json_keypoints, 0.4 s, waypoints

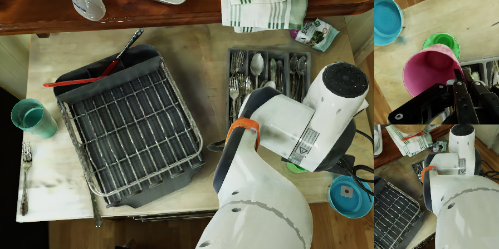R 454 -268 187, -2 -13 -99, 10 99 -13, 4. Camera 188 -22 1022, 30 5 -95, 17 -99 0
{"arm": {"points": [456.4, -252.3, 306.2, 453.0, -279.5, 188.7, 455.4, -256.2, 185.6]}}

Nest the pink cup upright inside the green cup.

{"arm": {"points": [450.5, -250.2, 279.5, 448.1, -277.1, 162.2, 450.2, -257.2, 159.3]}}
